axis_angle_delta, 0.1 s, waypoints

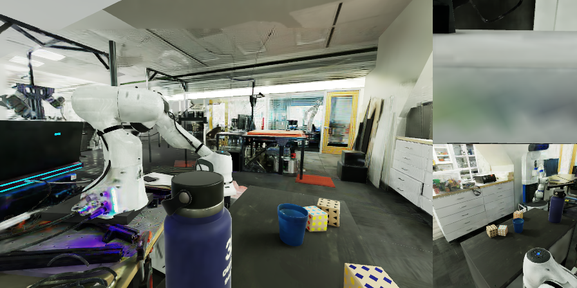R 314 233 199, 0 0 -100, 39 92 0, 40. Camera 346 -535 669, -8 99 -11, 100 8 0

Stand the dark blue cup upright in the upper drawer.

position: 0.1 -0.1 0.2; rotation: -0.68 -0.73 -0.06 0.6; gripper: 3.9
